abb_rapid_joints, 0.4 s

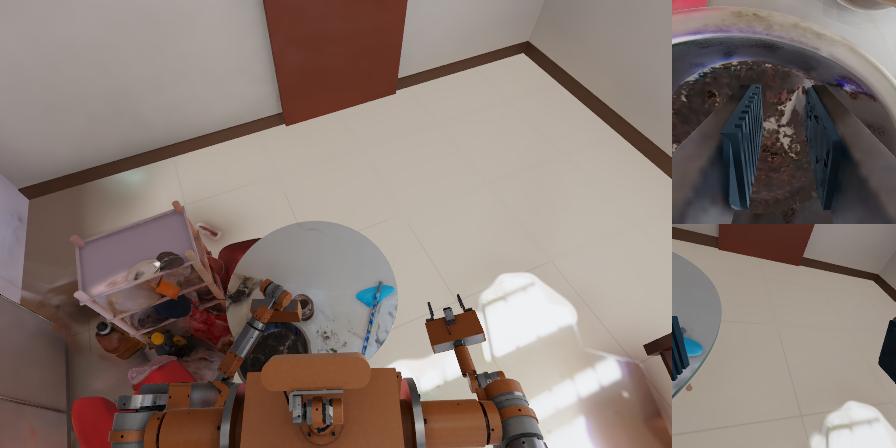R joints 70 -69 -85 -119 14 29 -9, 391 -382 258, 94 2 -35, 13 -95 29, 88. L joints -101 -101 125 -95 -1 112 -34, 391 173 107, -7 -3 -100, -6 -100 3, 19. Camera -81 -42 1470, 55 1 -83, -3 -100 -2
T_ROB_R: MoveAbsJ [69.9,-69.3,-84.7,-118.7,13.5,29.5,-9.3], vmax, fine, tool0;
T_ROB_R: g_MoveTo 88.0;
T_ROB_L: MoveAbsJ [-100.8,-101.3,125.4,-95.1,-1.2,112.4,-33.6], vmax, fine, tool0;
T_ROB_L: g_MoveTo 19.1;

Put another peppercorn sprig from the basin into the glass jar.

T_ROB_L: MoveAbsJ [-96.4,-96.7,124.6,-96.5,-4.6,109.2,-11.2], vmax, fine, tool0;
T_ROB_L: g_MoveTo 18.7;
